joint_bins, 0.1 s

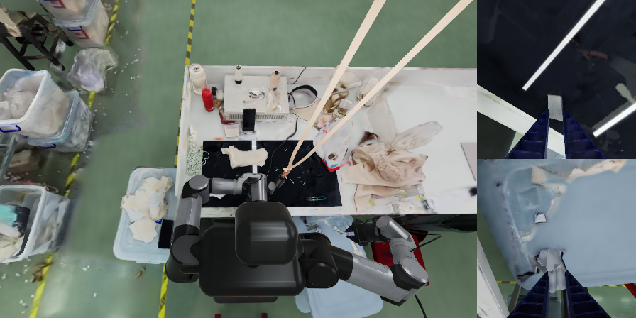R joints 45 -81 -10 -84 -112 58 -43, 64 -546 10, -1 17 -98, -100 -7 0, 20. L joints -71 16 -73 -93 64 87 -44, 246 -65 15, -1 0 -100, 66 -75 0, 18. Camera 65 49 1215, 34 -2 -94, -1 -100 1

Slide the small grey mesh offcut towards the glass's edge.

128 128 128 128 128 128 128 45 128 128 128 128 128 128 128 22
